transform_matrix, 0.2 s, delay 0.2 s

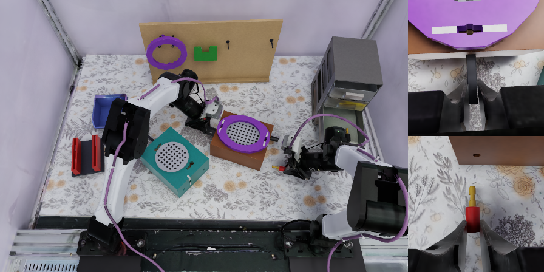R 237 -239 37, 24 72 -65, 95 -32 0, 16. L 385 20 46, -25 -70 -67, -94 34 0, 10. Camera -173 12 972, 50 2 -87, 1 -100 -2
right matrix: 0.203 0.949 0.242 0.237 0.614 -0.316 0.723 -0.239 0.762 0.002 -0.647 0.037; gripper: 0.016
left matrix: -0.229 -0.940 -0.252 0.385 -0.632 0.340 -0.696 0.020 0.741 0.000 -0.672 0.046; gripper: 0.010

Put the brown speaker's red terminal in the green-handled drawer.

right matrix: 0.379 0.864 0.332 0.220 0.597 -0.503 0.625 -0.273 0.707 -0.038 -0.706 0.111; gripper: 0.000
left gripper: 0.000
